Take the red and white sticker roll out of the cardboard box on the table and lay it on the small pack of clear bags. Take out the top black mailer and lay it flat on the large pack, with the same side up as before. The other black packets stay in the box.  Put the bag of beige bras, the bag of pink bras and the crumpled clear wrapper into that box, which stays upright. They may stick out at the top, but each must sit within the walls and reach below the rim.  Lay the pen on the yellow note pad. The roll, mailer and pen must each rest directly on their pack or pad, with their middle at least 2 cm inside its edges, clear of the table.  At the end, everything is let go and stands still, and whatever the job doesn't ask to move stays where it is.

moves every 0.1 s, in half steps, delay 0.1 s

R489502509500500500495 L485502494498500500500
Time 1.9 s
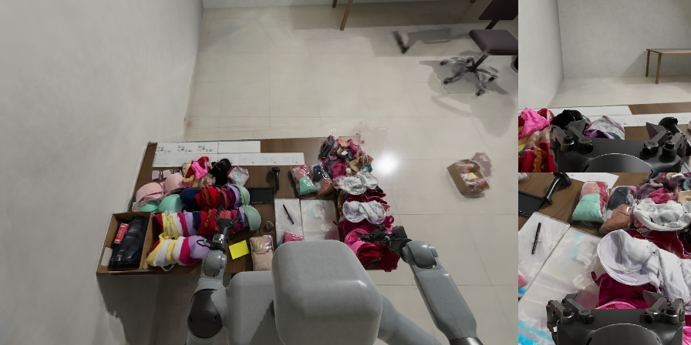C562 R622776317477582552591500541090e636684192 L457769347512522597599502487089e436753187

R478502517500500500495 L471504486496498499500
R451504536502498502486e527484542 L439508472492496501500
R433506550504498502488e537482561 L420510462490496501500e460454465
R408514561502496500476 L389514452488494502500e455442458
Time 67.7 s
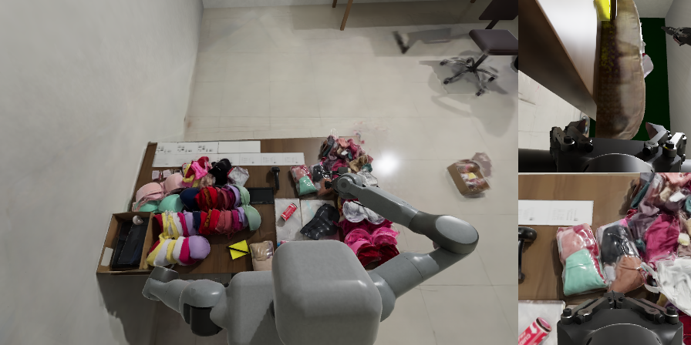C562 R589778377499590544600500503000e641673281 L499826268593502537501400502089e394744255

L509494507502498498460
L504496502502500498460
L504500502500500500476
L502500502500500500482
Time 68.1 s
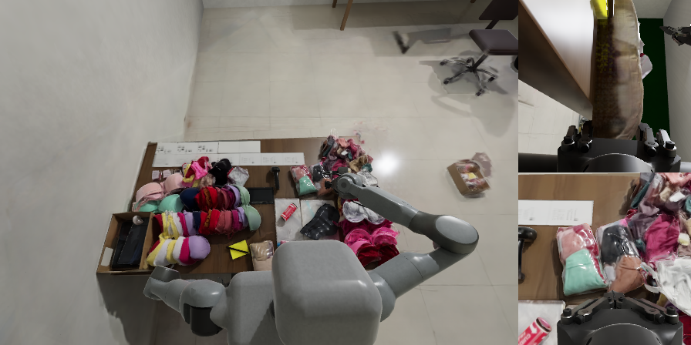C562 R588778377499590544600500503000e641673281 L500825268593501537501400501053e395744256

L502498502500500500484
L502498502500500500484
L502498502500500500484
L500482500
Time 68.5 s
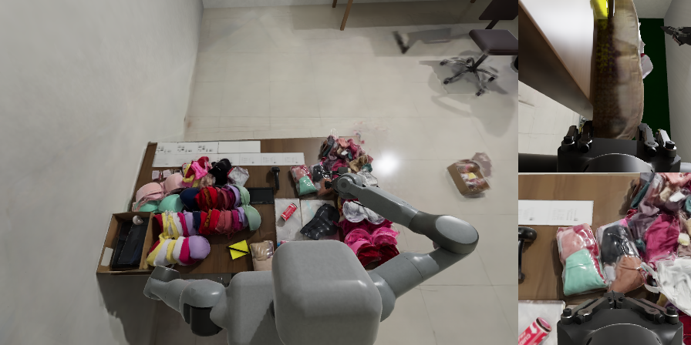C562 R588778377499590544600500503000e641673281 L500825269593501537501400501053e394743256

L500468500
L500438498
L502418498e454446482
L504414499e454444478
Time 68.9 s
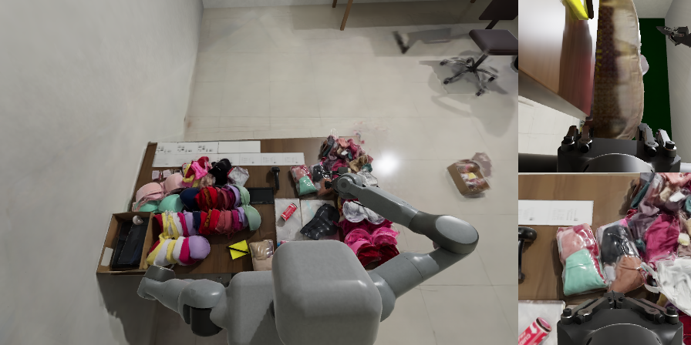C562 R588778377499590544600500503000e641673281 L500816268593503537502400501053e389737255

L506420503
L506438501
L504454502
L502478498
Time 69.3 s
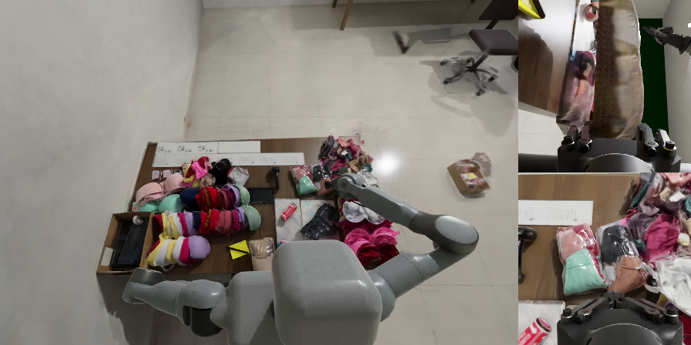C562 R588778377499590544600500503000e641673281 L500804269593502538501400501053e383729253

L502490498
hold
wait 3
L494486501
L490470503
